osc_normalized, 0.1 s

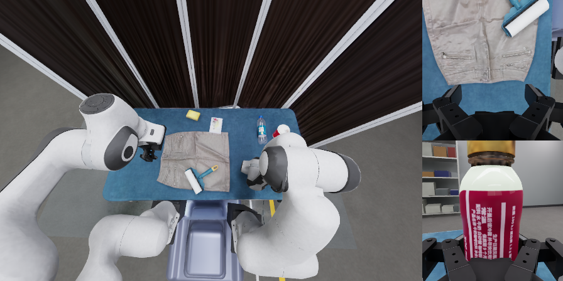R 272 -520 68, -19 -98 -1, -98 19 1, 36. L 327 257 319, -1 -1 -100, -100 -2 1, 85. Camera 190 -3 874, 35 3 -94, 11 -99 1

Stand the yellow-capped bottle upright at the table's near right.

[0.000, 0.002, 0.002, 0.000, 0.000, 0.000, 1.00, 0.000, 0.000, 0.000, 0.000, 0.000, 0.000, -1.00]
